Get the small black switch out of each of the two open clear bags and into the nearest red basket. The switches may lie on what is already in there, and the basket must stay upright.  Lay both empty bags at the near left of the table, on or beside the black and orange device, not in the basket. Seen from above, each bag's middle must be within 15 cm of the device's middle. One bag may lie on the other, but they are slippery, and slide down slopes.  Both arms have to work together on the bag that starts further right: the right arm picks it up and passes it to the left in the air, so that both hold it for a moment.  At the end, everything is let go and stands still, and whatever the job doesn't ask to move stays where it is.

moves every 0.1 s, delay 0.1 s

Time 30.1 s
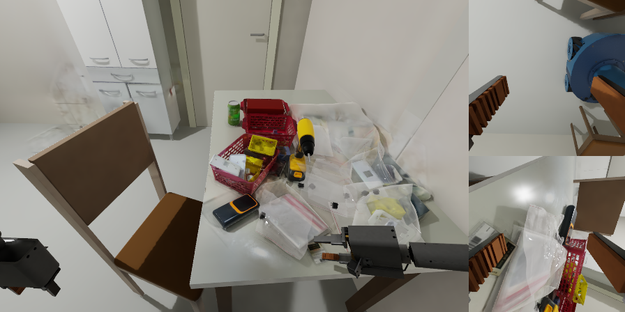C539 R550622311417548530454412514068 L392622287498600490600502498068 E500540

hold
hold
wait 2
R490508501501505503500
R480516502502511505500
R482516501500507505500
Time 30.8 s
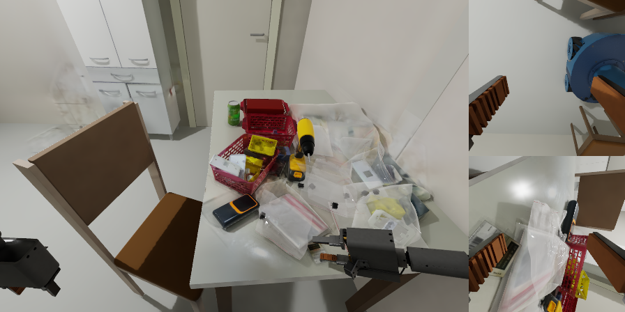C539 R547626313419544539459410517068 L392622287498600490600502498068 E500540

R488513502500501504500
R492508503501500503500
R493504502
R494502503
R493501503
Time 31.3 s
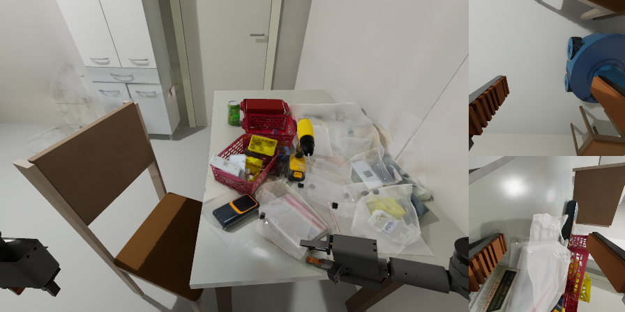C539 R543629313417540539463408516067 L392622287498600490600502498068 E500540

R500500500
R500500500
R501503503
R498501501
hold
